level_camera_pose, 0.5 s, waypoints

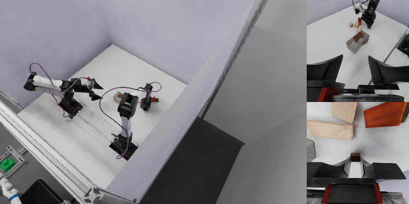R -64 1276 716, 4 99 15, 99 -2 -12, 30. L -412 1144 788, 96 26 10, 11 -1 -99, 90. Camera 1301, 0 85 52, 100 0 0
R484819429504599515599498488030 L397786447596526510511499401090

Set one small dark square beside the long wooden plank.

R484820429502599516599500489023 L397786447596527510511500401091
